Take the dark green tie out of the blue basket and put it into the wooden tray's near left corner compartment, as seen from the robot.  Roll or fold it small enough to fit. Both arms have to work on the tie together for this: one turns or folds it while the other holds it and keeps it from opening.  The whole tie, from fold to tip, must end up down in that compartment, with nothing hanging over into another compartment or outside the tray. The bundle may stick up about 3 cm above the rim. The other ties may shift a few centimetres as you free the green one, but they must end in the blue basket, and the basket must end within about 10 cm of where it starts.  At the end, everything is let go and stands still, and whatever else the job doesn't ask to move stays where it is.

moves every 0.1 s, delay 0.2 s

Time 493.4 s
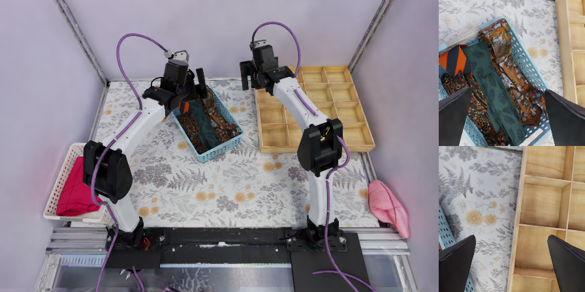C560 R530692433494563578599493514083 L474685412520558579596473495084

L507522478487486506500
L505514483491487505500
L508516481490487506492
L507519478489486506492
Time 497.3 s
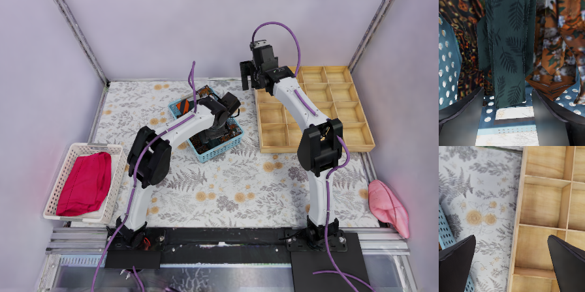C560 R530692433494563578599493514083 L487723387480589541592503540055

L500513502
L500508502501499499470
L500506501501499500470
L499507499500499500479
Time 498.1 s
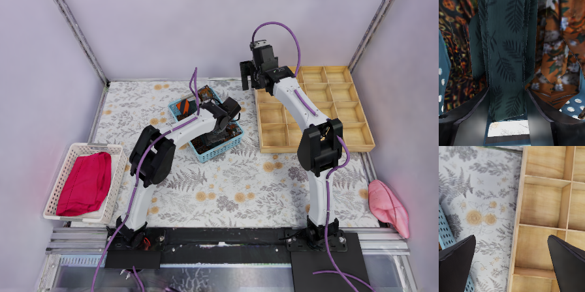C560 R530692433494563578599493514083 L488728388480589542591501541040

L497483499
L497470499503500503490
L497457500507500504490
L499459501507500503490
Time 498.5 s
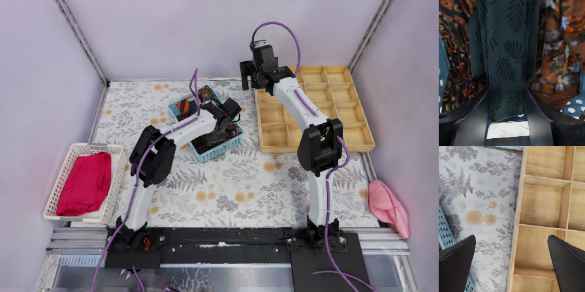C560 R530692433494563578599493514083 L488728387480589542591501541040

L500464501506500501490
L500468501505500499490
L499470502504500498490
L499471502504500498490
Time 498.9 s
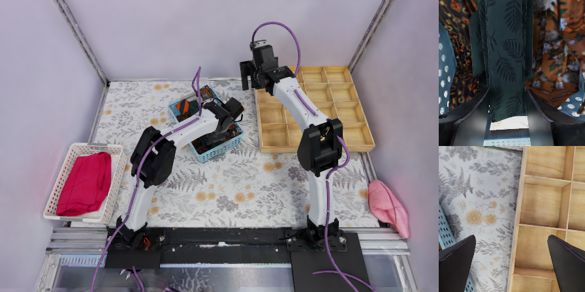C560 R530692433494563578599493514083 L488725387476587544591504541040

L499471502504500498490
L500472502504500498490
L500479502503500498490
L500491501
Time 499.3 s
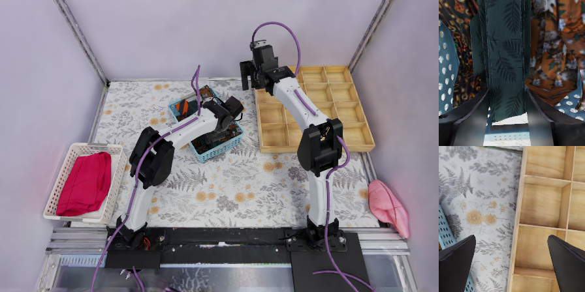C560 R530692433494563578599493514083 L488722387477586545591503541040

L499503499
L499508499
L499508499
L500508499
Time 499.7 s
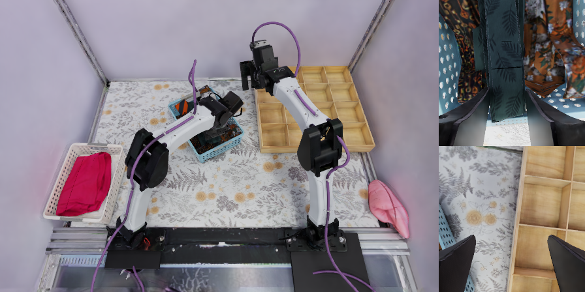C560 R530692433494563578599493514083 L488716388478585548591500541040

L500508499
L500508499
L499508499
L499507498
L500507498
L500507498
L499506498
L500503499
hold
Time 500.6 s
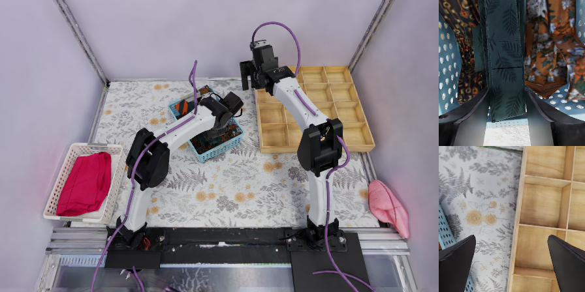C560 R530692433494563578599493514083 L488717388478585547591501541040

hold
R496491498500496506500 L503484497505501502490
R491482496500492513500 L506467495510502504490
R488473493500488518500 L508451494515503505490
R489463492501487522500 L510435494519504506490
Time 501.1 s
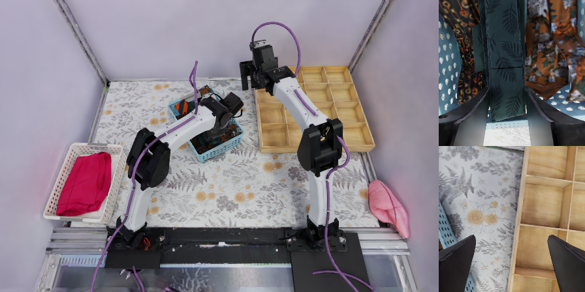C560 R529692433491563577599494516083 L488718388477585547591502541040

R489452489503485524500 L509421496522504504490
R487443485504484525500 L508413498524504503490
R488449486505488519500 L503429499520502502490
R487449484505487519500 L502431499520502503490
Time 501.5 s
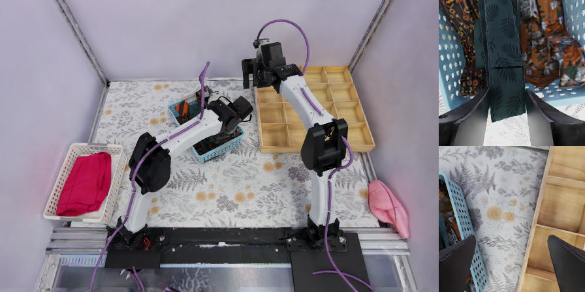C560 R527689432473563573596512526083 L492708385473577558593505536040

R487450482504486519500 L501432498520502504490
R488446478504483522500 L502424498522503505490
R491440475504482523500 L502416497524504505490
R492434470505481523500 L500412497525504505490
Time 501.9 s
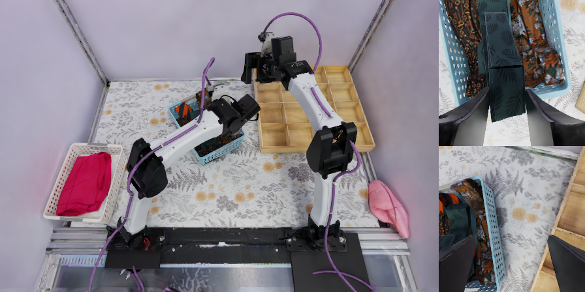C560 R523680428454556569589527537083 L494695384473567569594504534040

R492444475505485517500 L496427498521502503490
R491444472506483517500 L495427498521502503490
R492443468506482518500 L495426499523501503490
R495436463506480520500 L496418500526502504490
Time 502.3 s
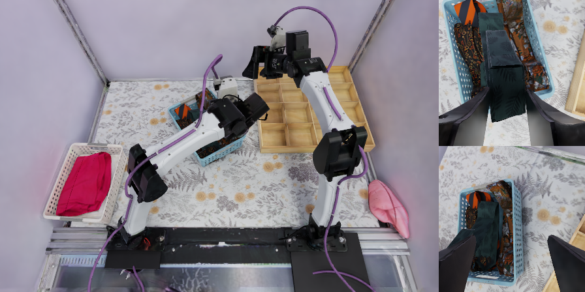C560 R522670423436547561577542548083 L497680383473554580596504529040

R498443469506485516500 L495427500523501502490
R499440464507483515500 L494422501524500502490
R498441460507480515500 L493417502526500501490
R501437453507477517500 L494411501529500502490
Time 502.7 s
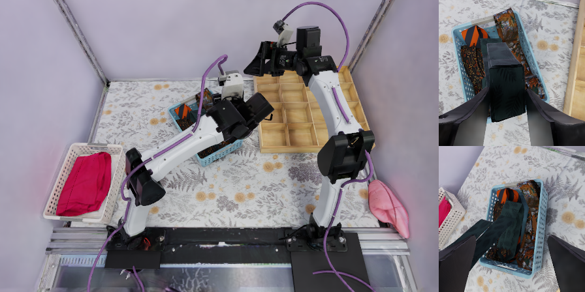C560 R522660416422536552563553557083 L498669383474541587596506526040

R503445461507482514500 L493423499524499501490
R505442455507482514500 L493422497524499500490
R505441449507479513500 L493423498524498500490
R508439442507476514500 L493420498525498501490
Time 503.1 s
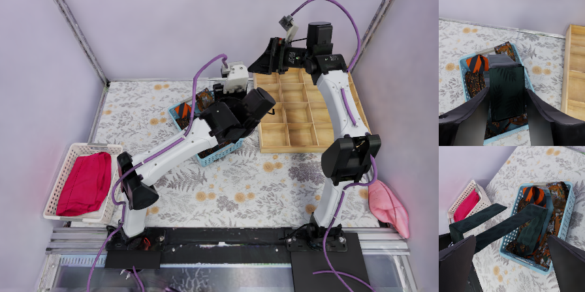C560 R522650408411525539546559566083 L499654384476524594597507523040

R512438437507474514500 L492413496527498500490
R510452448505480511500 L490424494522498497490
R510452444505479510500 L488422492522498496490
R506464456504484507500 L488437491516498495490
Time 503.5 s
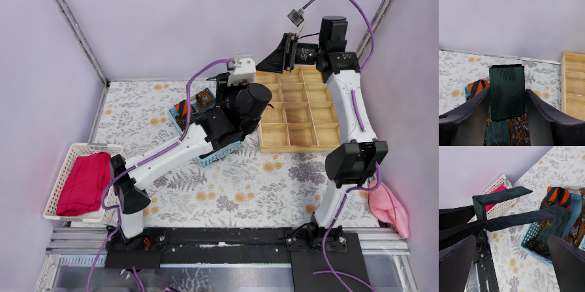C560 R524638397404512524526561575083 L501641386477505597597510522040

R505472467503488505500 L488450491512499494490
R504482478503493503500 L489463491508500494490
R503488484502496502500 L491471491506501493490
R503489487502497502500 L492474491506501493490
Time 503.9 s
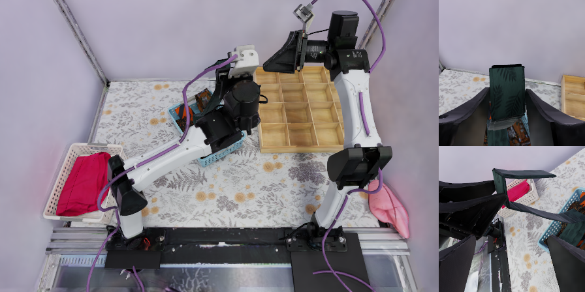C560 R526630389401505511512560579083 L500630386475494597596509525040

R504490489502498502500 L493475491505501493490
R503491490502498501500 L493478492505502494490
R502493493 L495484495504502495490
R501496497 L499492498502501496490
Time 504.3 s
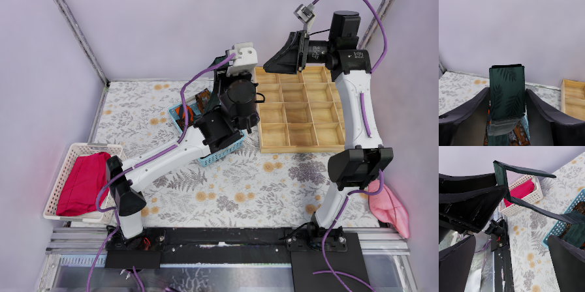C560 R526628386400504509509560579083 L498626385474492596596507526040

L504500501
R500501502 L507506503
R500502503 L507507503
R500502503 L507507503
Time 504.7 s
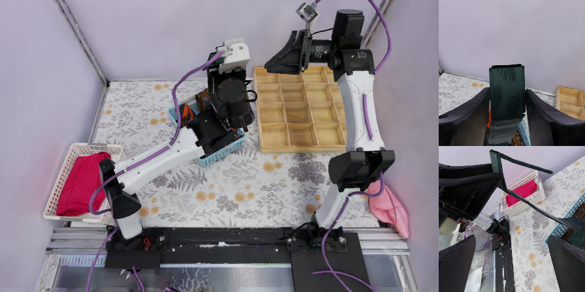C560 R526626384400503507508559580083 L496621383474490596596501527040

R500504504 L506506503
R500505505 L506506503
R500504505 L504503502
R500504505
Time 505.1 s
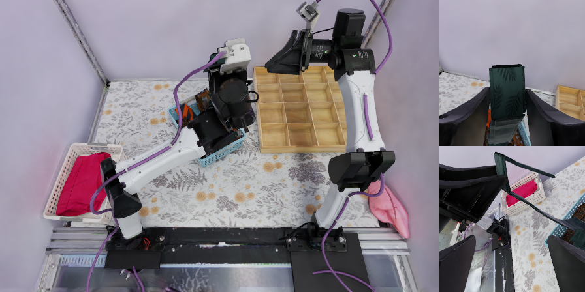C560 R527626384400503507508558581083 L497623383474490596596501526040

R500503504 L500497500
R500502502 L499497500
L500498500
hold
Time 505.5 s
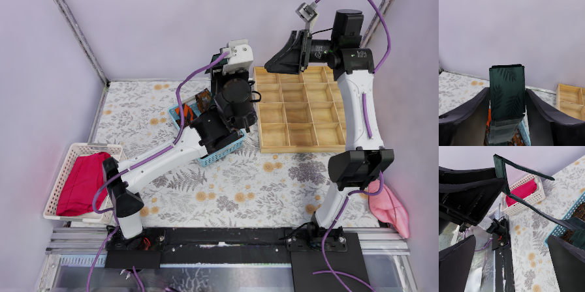C560 R527627385400504507508559580083 L498624384474491596596502526040

hold
R500500500482501502500 L499484499504501501490
R500500500464502503500 L498469497508500502490
R500500500447503505500 L497455496512500502490
R500500500439503505500 L497447495514499502490
R500501502434503506500 L497446494513499502490
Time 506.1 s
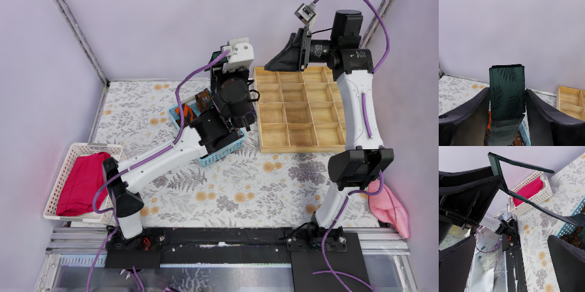C560 R526627385400503507508571570083 L498620384475488596597503526040

R500496499434503506500 L497448493513500503490
R500497500433503506500 L497451491511500503490
R500492497434502506500 L498453490511500504490
R500488494436502506500 L499454490510500504490
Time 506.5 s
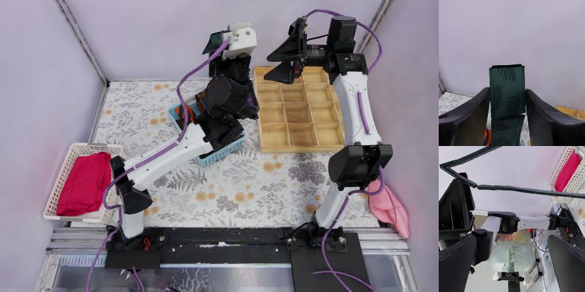C560 R526629386400504508505599514083 L497605382474477594596501527040

R500486492437502506500 L501457491510500506490
R500486492455502505500 L502471495507500507490
R490486490473498503500 L503484498504500507490
R482487488488495502500 L505495500502500507490
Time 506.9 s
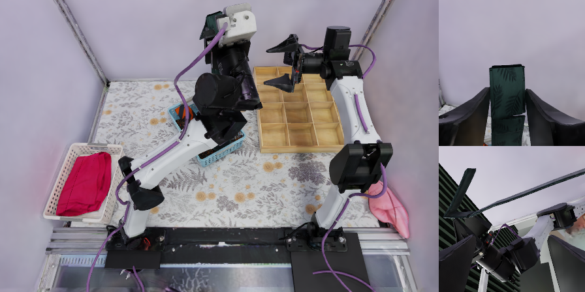C560 R526630387400504507500588452083 L496591379473469591596497528040

R477489487496493501500 L506499501501501506490
R480492488499494500500 L507499502502501505490
R482493489500495500500 L507499502502501504490
R485494492500496500500 L506500502501501504490
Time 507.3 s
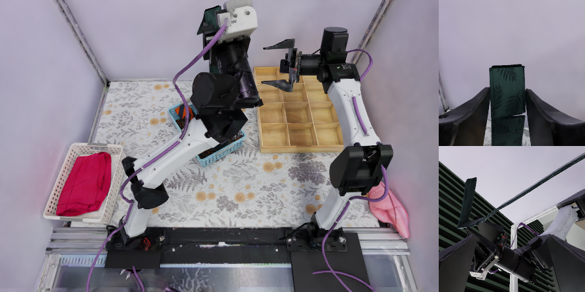C560 R523628385400504504500578438083 L495589378473467590596499528040

R484499494499496500500 L505500501
R483500495499495500500 L502499500
R484500496499496500500
R486500497500496500500
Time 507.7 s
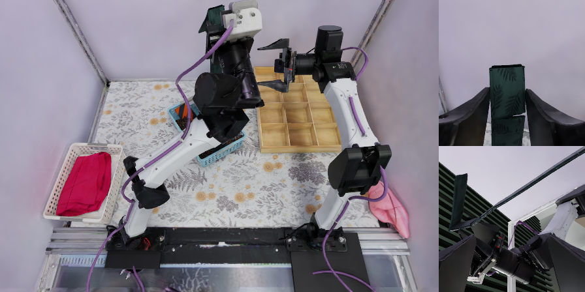C560 R520626383400504500503579438083 L497589379475465590596502528040

R486499497500496500500
R488498497500497500500
R490498497
R493499497
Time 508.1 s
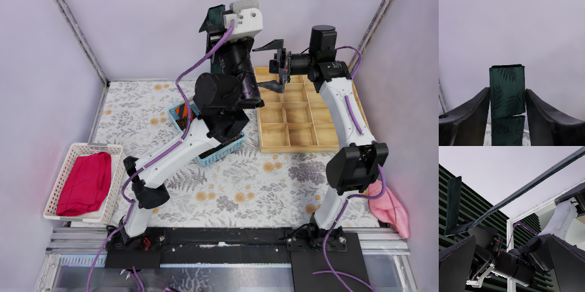C560 R517626382400504497505579438083 L497589379475465590596502527040

R495499498
R495499498
R495499498
R495499498
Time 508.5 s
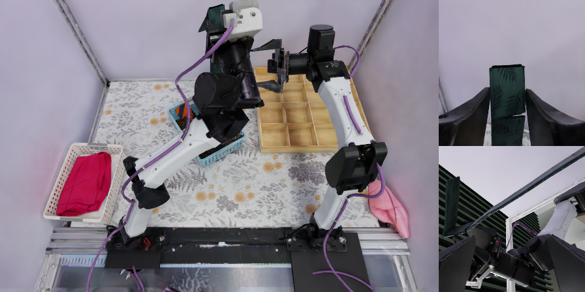C560 R516626382400504496505579438083 L497588379475465590596502527040

R496499499
hold
hold
hold
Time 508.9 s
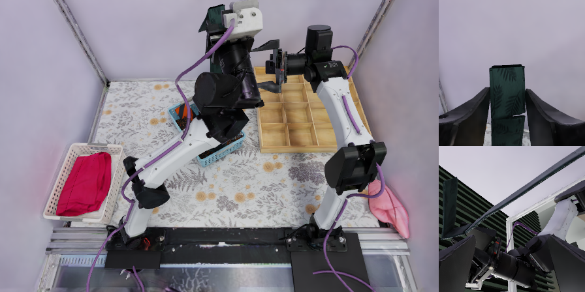C560 R515626382400504495506578437083 L497588379475465590596502527040

hold
hold
R486500498501495500500 L500501500501500498490
R471499495501491500500 L499501500501500496490
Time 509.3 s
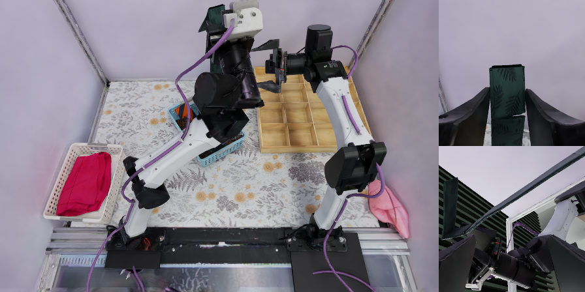C560 R515626382400504495506578438083 L497588379475465590596502527040

R469500495500490500500 L499501500501500496490
R466504493498489500500 L499501500501500494490
R468505494497490499500 L499501500502500493490
R471503495498491500500 L499500500502500493490
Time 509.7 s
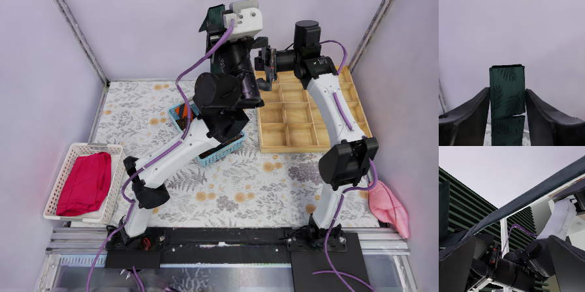C560 R506625380401503487511580441083 L497588379475465590596502527040

R473502495497492499500 L497500499501500494490
R483504495497495499460 L496499499501500495490
R493501498497498499460 L495499498501500495490
R500502500497500499460 L496499498501500495490
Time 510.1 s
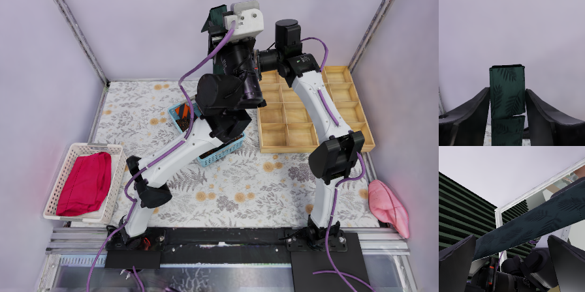C560 R497626379403503478516580442078 L498589379475464590596500527040

R502501500498500499460 L496499499500500496490
R502501500498500499460 L497500499
R502502500498500499476 L498499499
R501508502496500499494 L496495499
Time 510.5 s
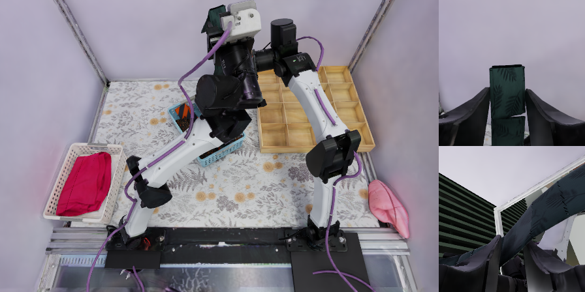C560 R495625378403503477517580443016 L498589379473465590596497527040

R501507503497500499494 L496496499
R501507503497500499494 L496496499
R501504502 L496498498503500498490
R501504502 L496502498503500498490
